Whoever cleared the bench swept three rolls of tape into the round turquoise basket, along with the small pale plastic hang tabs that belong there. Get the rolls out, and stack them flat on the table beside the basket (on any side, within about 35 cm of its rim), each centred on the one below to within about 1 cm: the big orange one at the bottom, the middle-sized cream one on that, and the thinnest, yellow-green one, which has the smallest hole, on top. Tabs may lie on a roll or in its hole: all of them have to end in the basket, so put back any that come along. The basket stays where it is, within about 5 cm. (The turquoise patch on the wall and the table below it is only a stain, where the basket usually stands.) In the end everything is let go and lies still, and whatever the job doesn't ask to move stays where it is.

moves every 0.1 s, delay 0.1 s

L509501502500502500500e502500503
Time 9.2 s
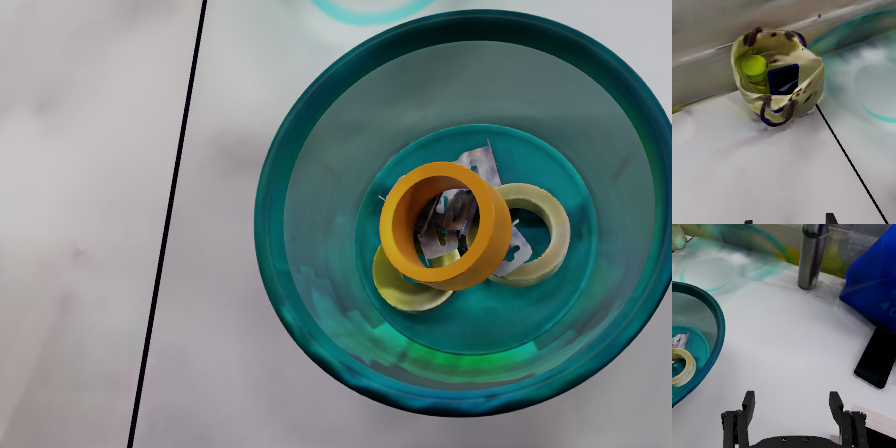C566 R562621293477558578596499529070e548625180 L358622364527583548588499453071e332579254

L536503505500506499500e506499511
L573505508500513498500e514498522
L607507505500519498500e522496532
L630508497499523499500e530492539
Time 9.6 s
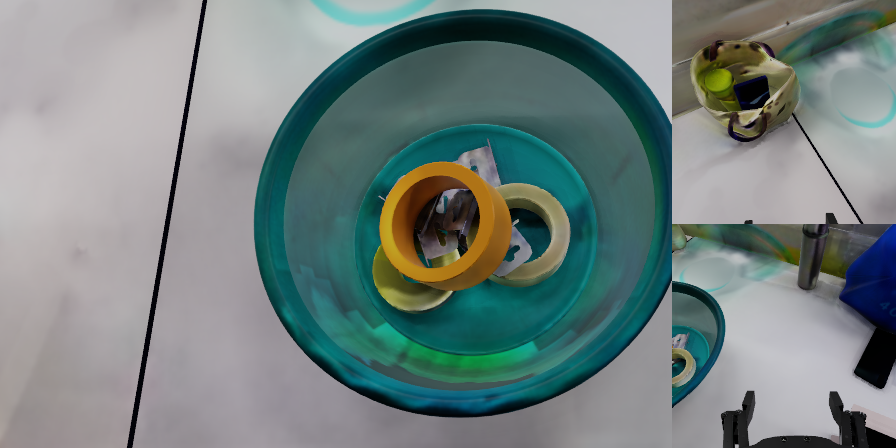C566 R562621293477558578596499529070e548625180 L377624366534583544582497443071e336579259

L642511482498526501500e538486543
L644513465497528503500e544480543
L634518448496527506500e549475539
L616524437497525509500e552472534
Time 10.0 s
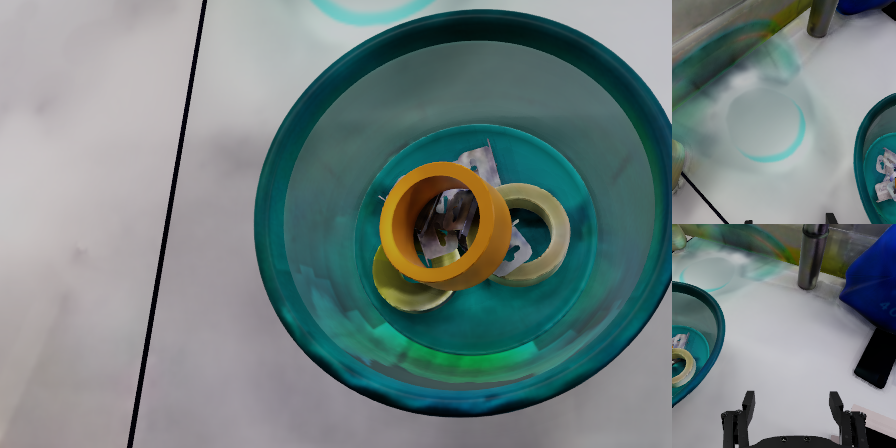C566 R562621293477558578596499529070e548625180 L433629354546585526558494419071e351573274

L591530431497522512500e553470527
L565534432497519514500e552469520
L541533440498515515500e548471513
L521530452499511515500e541475507
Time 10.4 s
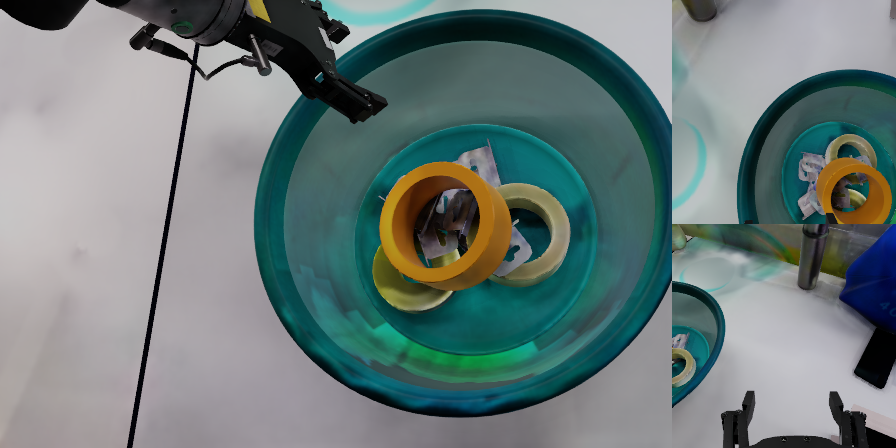C566 R562621293477558578596499529070e548625180 L467643324535593508532496405071e373561284

L508524466500508512500e532481504
L502514481501504508500e519488501
L500505494501502503500e508495500
hold
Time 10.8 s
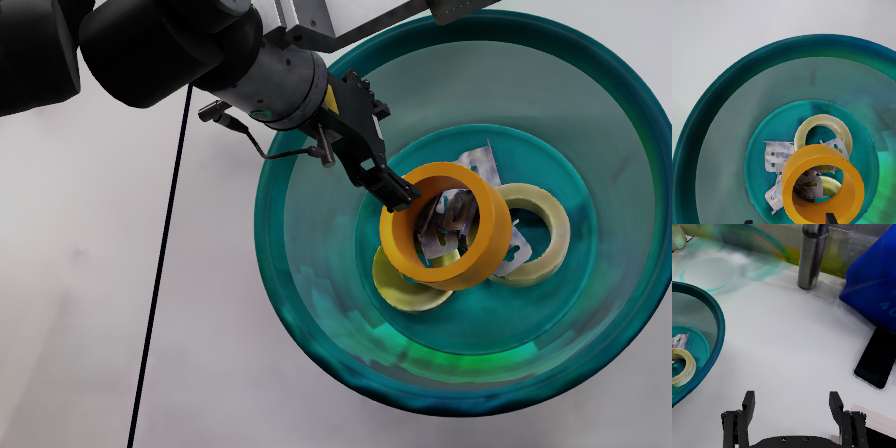C566 R562621293477558578596499529070e548625180 L469649315525597506526500403071e382556285

hold
hold
hold
L501504500500500500460
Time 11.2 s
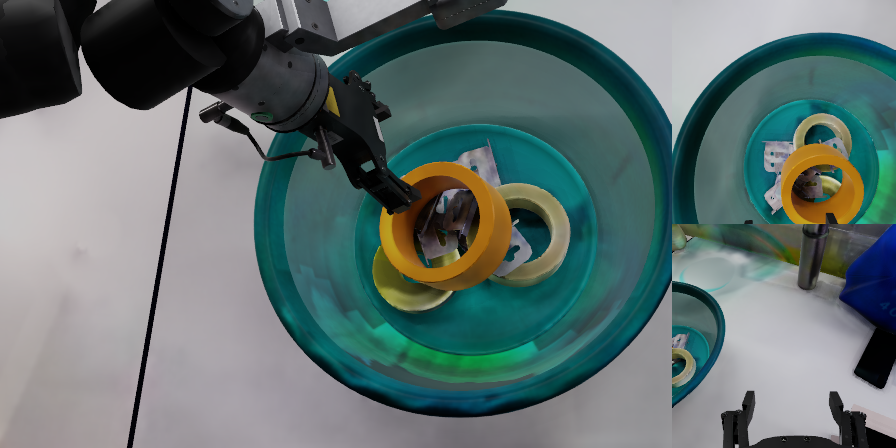C566 R562621293477558578596499529070e548625180 L469649315525597507525500403071e383555285

L501508500500500500460
L501511500500500500471
L502511501500500500490e510496500
L502511501e511494500
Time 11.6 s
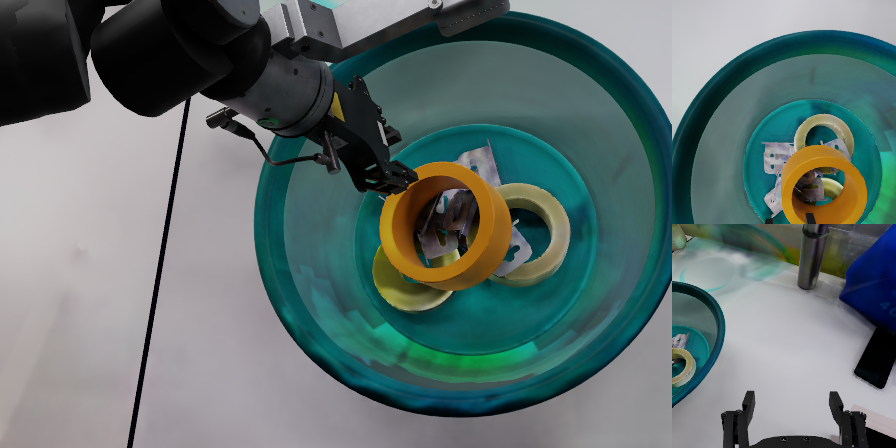C566 R562621293477558578596499529070e548625180 L470652314525597506525500403031e383556286

L500510502
L501510502
L502511501
L502511501
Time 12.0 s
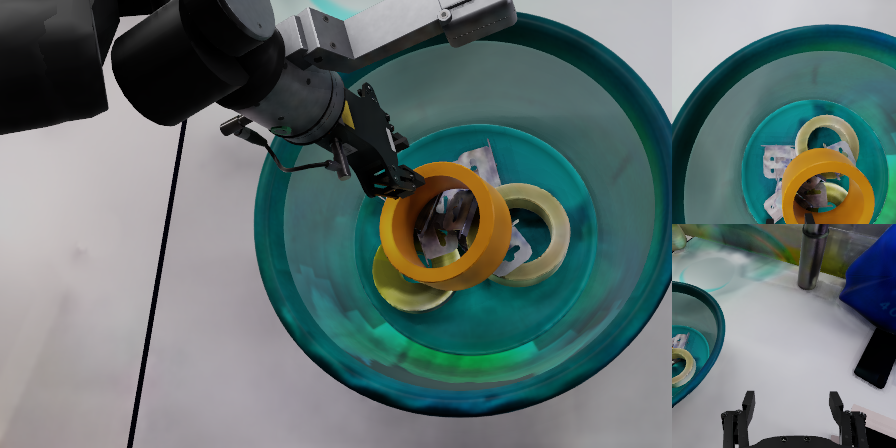C566 R562621293477558578596499529070e548625180 L471656315525597507525500403029e386556286

L501508500
L501508500e506500501
L502509501e507501501
L502510501
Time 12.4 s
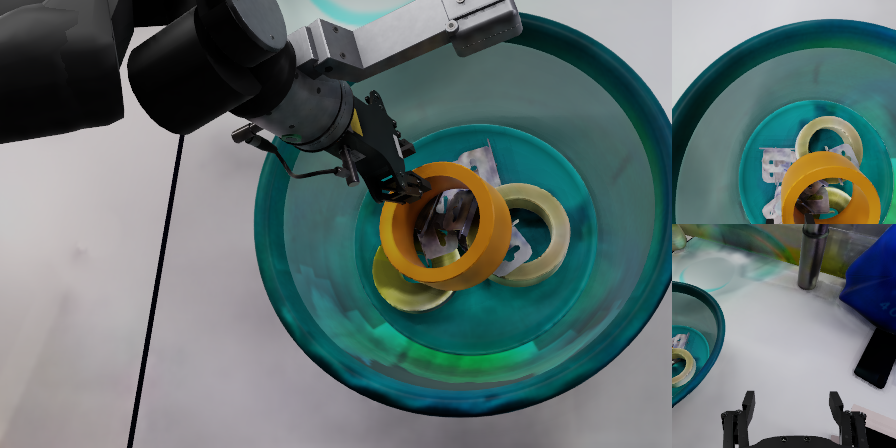C566 R562621293477558578596499529070e548625180 L471659315525597507525500403029e388557286

L503510501
L502510500
L502508501
L502508501
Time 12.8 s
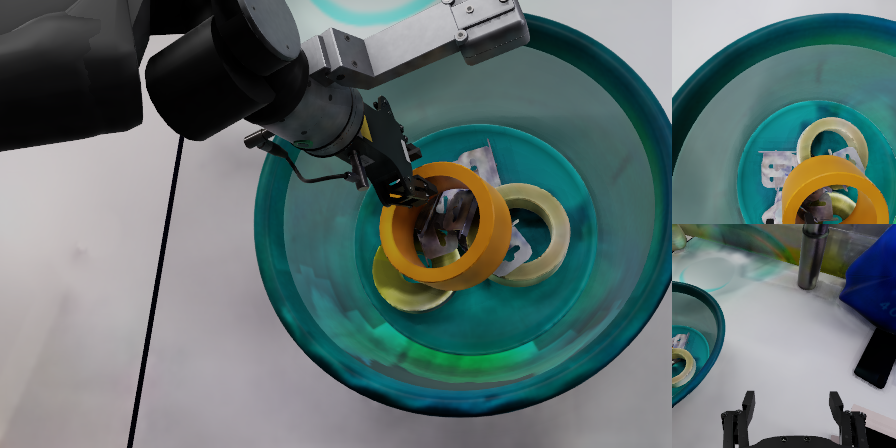C566 R562621293477558578596499529070e548625180 L472662315525597507525500403029e390559287

L502508501
L502508500
L501506500
L500503500
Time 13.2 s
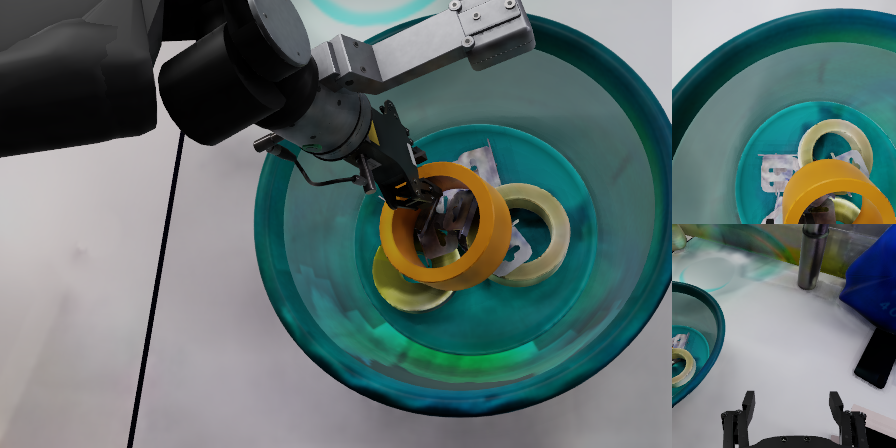C566 R562621293477558578596499529070e548625180 L473665316525597507525500403029e391560287

hold
hold
hold
L501501500500500500471
L501501500500500500471
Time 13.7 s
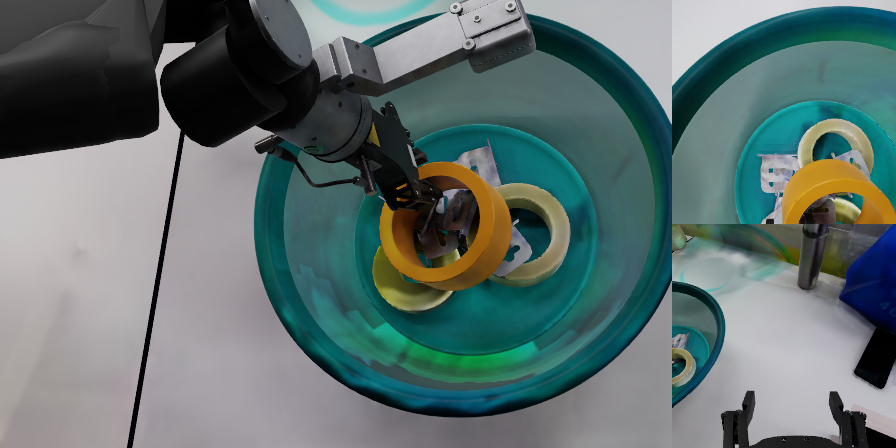C566 R562621293477558578596499529070e548625180 L473665316525597507525500403017e391560287

L500500500500500500483
L500500500500500500489
L500500500500500500489
L500500500500500500489
L500485500
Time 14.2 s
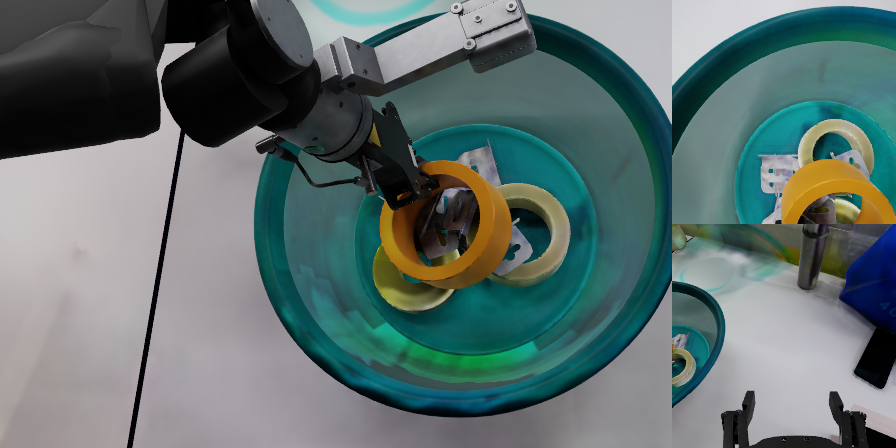C566 R562621293477558578596499529070e548625180 L473666316525597507525500403012e391560287

L500470500
L502459502
L502459502
L501475501
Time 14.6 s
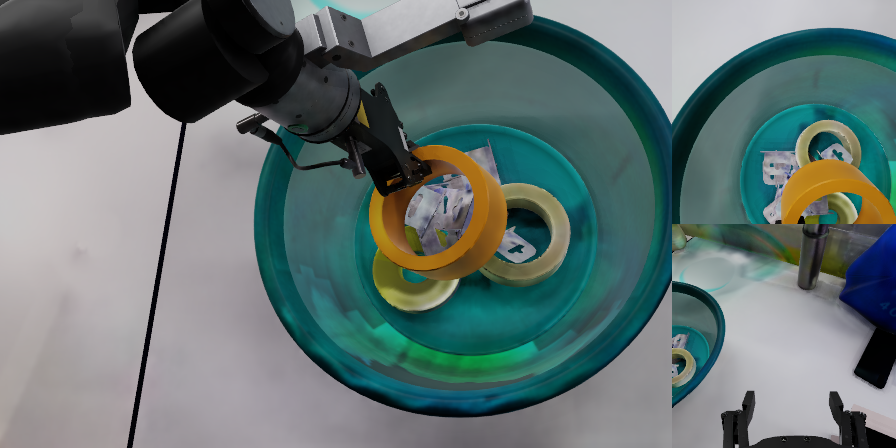C566 R562621293477558578596499529070e548625180 L472655316524597506525500403012e389555286

L501490500
L499498498
hold
hold
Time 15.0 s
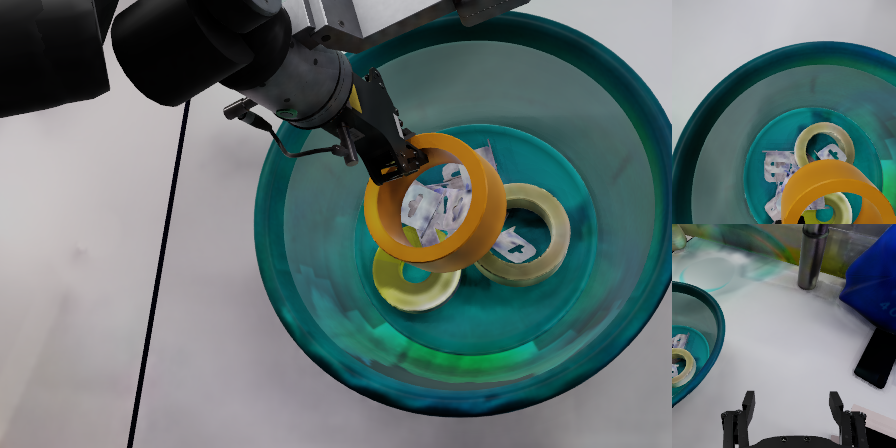C566 R562621293477558578596499529070e548625180 L473651316525597507525500403012e388552285

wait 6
L499488500
L497476500500500501490
L489461502500499502490
L480454502500499503490e491463482
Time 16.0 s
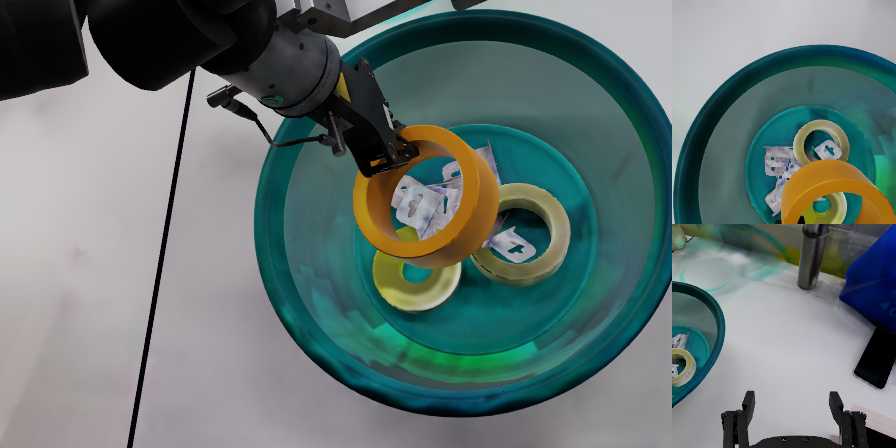C566 R562621293477558578596499529070e548625180 L471645315523597506525500403012e387548283

L469456503500499503490e485460477
L459463504501500504490
L457476504500499504490
L461485502e482480481
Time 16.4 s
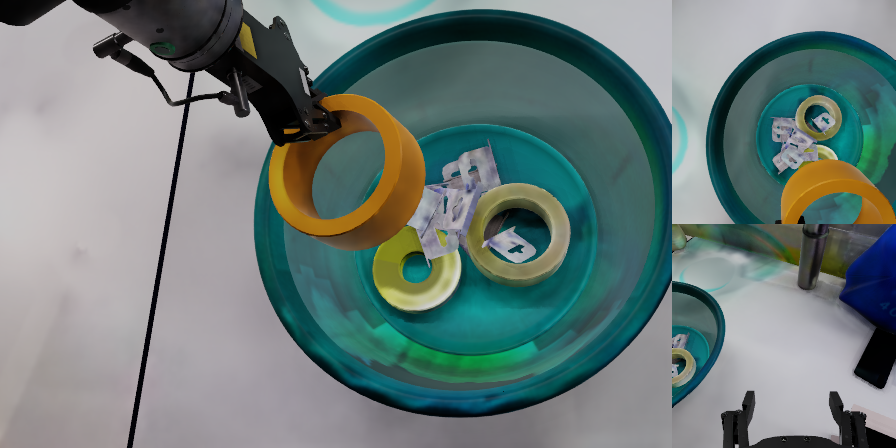C566 R562621293477558578596499529070e548625180 L458629315519598505525500403012e380536276

L464491500499499502490e486481481
L462496502500499504490
L462501502500499503490
L463504500499499503490
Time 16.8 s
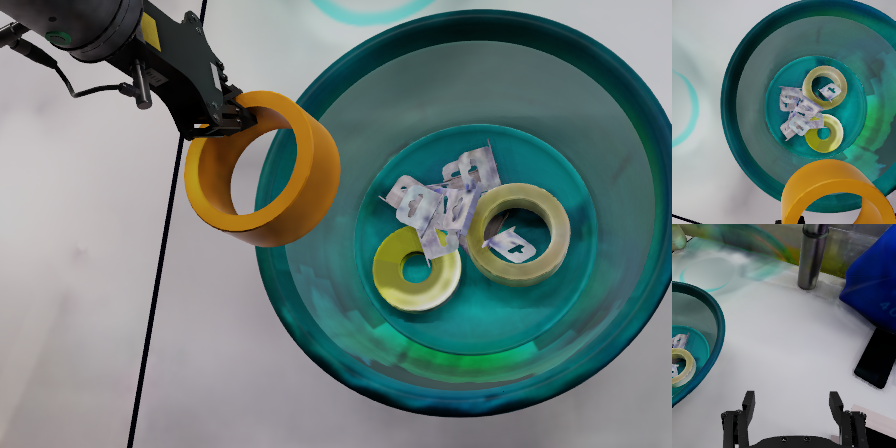C566 R562621293477558578596499529070e548625180 L442626316515599504526500403012e372530270

L465509500499499503490
L466515500499499503490
L467518499
L471522499499499502490e480516501
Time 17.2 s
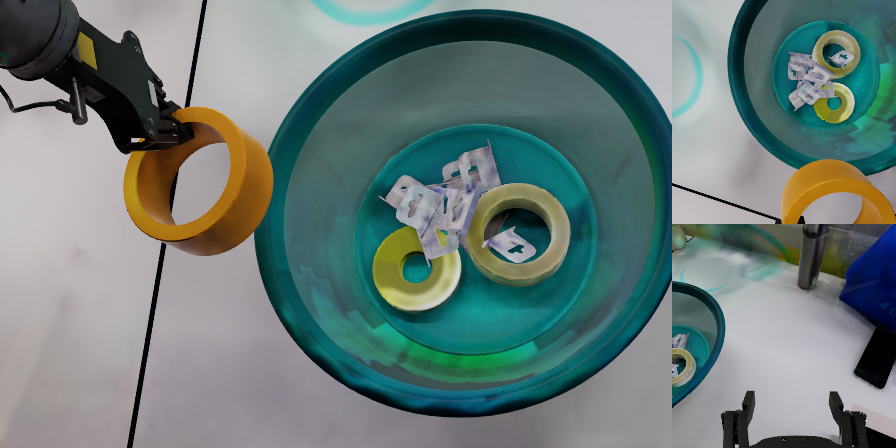C566 R562621293477558578596499529070e548625180 L428631316511599503527500404012e365532268

L473526499499499503490e482520504
L476529497498500503490
L479532497498500503490
L482535498498499502490
